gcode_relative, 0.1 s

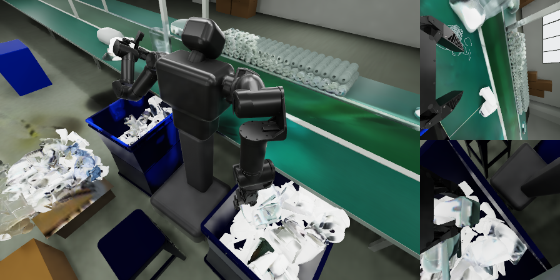R -224 -429 -33, 11 -2 -99, 71 -70 10, 52. L 264 555 215, 73 -38 -57, -46 -89 0, 94. Camera -641 -521 847, 56 39 -73, 57 -82 0

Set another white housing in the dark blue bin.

T1 G91 G1 X-0.1 Y-0.5 Z-15.6 A0.1 B-0.1 C0.0 S12.5
